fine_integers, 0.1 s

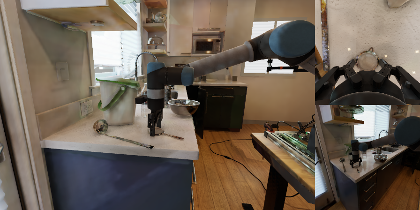R 839 117 7, 0 0 -100, -17 -99 0, 85. Camera 737 807 294, 13 -96 -23, -99 -14 0
83929,11703,721,-31284,2673,59,8479

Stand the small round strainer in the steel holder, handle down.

83881,11689,656,-31283,2702,67,8096
